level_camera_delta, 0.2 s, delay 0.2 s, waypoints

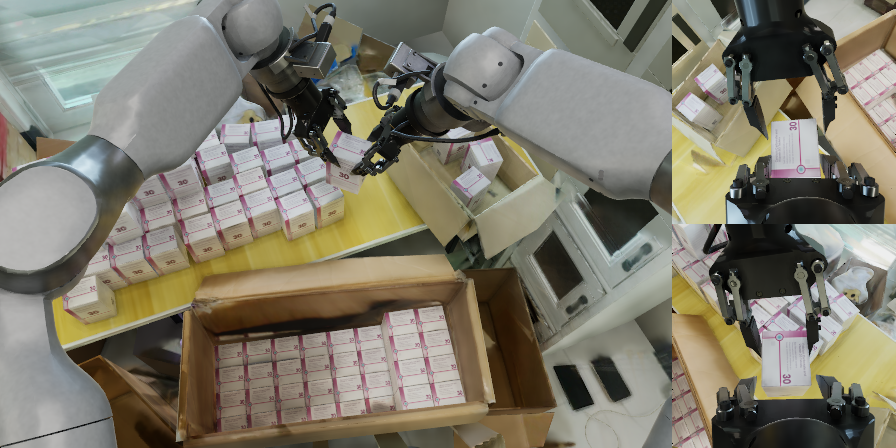R 42 724 502, -46 87 19, 39 0 92, 66. L 12 722 514, 43 90 -4, -40 15 -90, 52. Camera 997, 0 89 46, 100 0 0

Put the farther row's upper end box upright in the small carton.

R497503500500498500471 L500501500500500500486
